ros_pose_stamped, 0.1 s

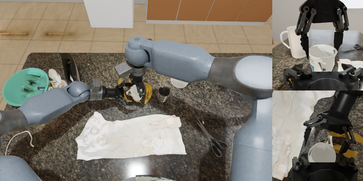R 504 27 172, 0 0 -100, 88 47 0, 72. L 505 25 139, 14 -93 -34, -99 -14 0, 103. Camera 109 31 889, 49 0 -87, 0 -100 0
right_pose: {position: {x: 0.5040, y: 0.0273, z: 0.1716}, orientation: {x: -0.513, y: -0.858, z: 0.000, w: 0.001}}
right_gripper: {position: 0.0722}
left_pose: {position: {x: 0.5048, y: 0.0252, z: 0.1387}, orientation: {x: 0.619, y: -0.534, z: 0.435, w: 0.377}}
left_gripper: {position: 0.1025}

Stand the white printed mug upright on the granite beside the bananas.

right_pose: {position: {x: 0.5039, y: 0.0272, z: 0.1717}, orientation: {x: -0.513, y: -0.859, z: 0.000, w: 0.001}}
right_gripper: {position: 0.0518}
left_pose: {position: {x: 0.5061, y: 0.0229, z: 0.1376}, orientation: {x: 0.619, y: -0.534, z: 0.435, w: 0.377}}
left_gripper: {position: 0.1032}
